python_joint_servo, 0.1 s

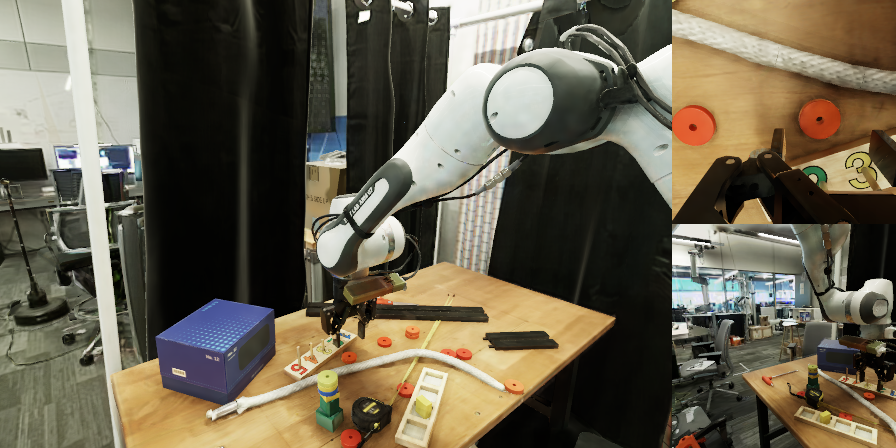R joints -8 37 0 -102 0 140 6, 652 -95 53, 0 0 -100, 23 97 0, 60. Camera 123 463 531, 69 -68 -25, -70 -71 -1
arm.servo_j([-0.137, 0.645, -0.009, -1.781, -0.003, 2.436, 0.098])
arm.gripper.move(0.060)

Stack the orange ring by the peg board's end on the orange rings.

arm.servo_j([-0.135, 0.645, -0.009, -1.784, -0.003, 2.440, 0.099])
